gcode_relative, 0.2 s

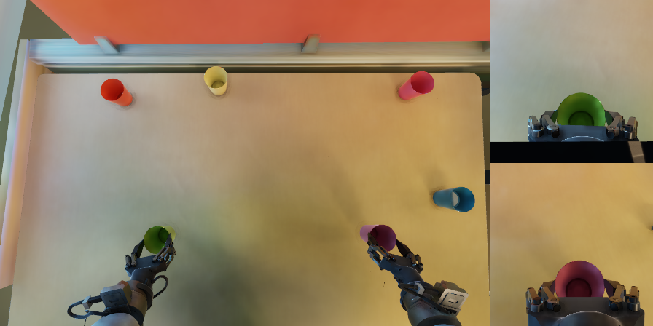R 457 -317 126, 47 -11 -87, -22 -97 0, 76. L 452 312 128, 48 11 -87, 22 -98 -1, 75. Camera 588 62 808, 11 1 -99, 1 -100 -1

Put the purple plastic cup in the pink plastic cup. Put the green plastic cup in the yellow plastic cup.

T1 G91 G1 X9.5 Y-4.7 Z1.5 A0.0 B0.0 C0.0 S35.3
T2 G91 G1 X9.6 Y4.6 Z1.9 A0.0 B0.0 C-0.1 S34.9
